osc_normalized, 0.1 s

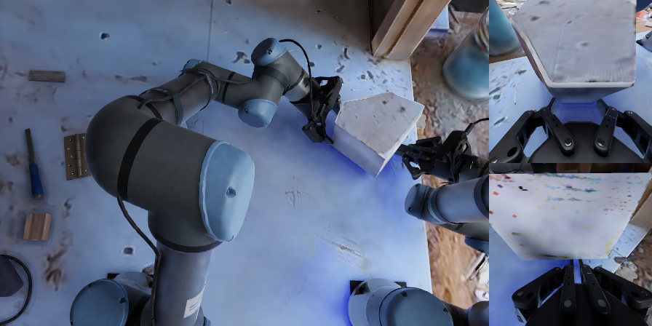R 405 -377 24, 49 61 -62, 78 -63 0, 11. L 457 -210 29, -30 -65 -70, -92 39 4, 85. Camera 74 16 973, 29 2 -96, 3 -100 -1

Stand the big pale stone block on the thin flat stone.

[-0.002, 0.006, -0.001, 0.000, 0.000, 0.000, 0.72, 0.000, 0.008, -0.001, 0.000, 0.000, 0.000, -0.73]
